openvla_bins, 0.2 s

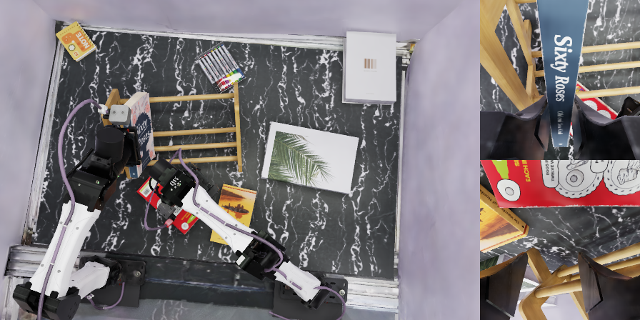R -104 59 1161, 7 7 99, -74 -67 10, 61. L -282 -42 1041, 8 -55 83, 100 5 -6, 22. Camera 1231, 0 -13 -99

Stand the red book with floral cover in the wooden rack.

128 128 128 128 128 128 169 129 129 129 126 129 129 0
